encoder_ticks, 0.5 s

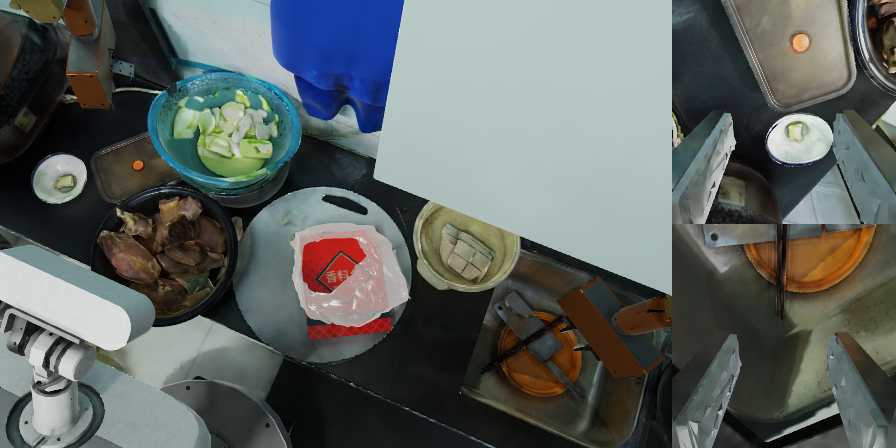R joints 78 12 -53 -88 105 76 56, 412 -628 98, -9 6 -99, -56 -83 0, 30. L joints -73 45 22 -101 -119 95 -9, 455 317 260, -17 10 -98, -87 -49 10, 35. Camera 157 -257 1074, 28 12 -95, 40 -92 0
2937,2184,1441,1048,3239,2915,2681,30,1218,2564,2300,895,692,3126,1951,35

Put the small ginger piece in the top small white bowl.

2937,2184,1441,1048,3239,2915,2681,30,1249,2899,2188,1123,704,3109,1877,34
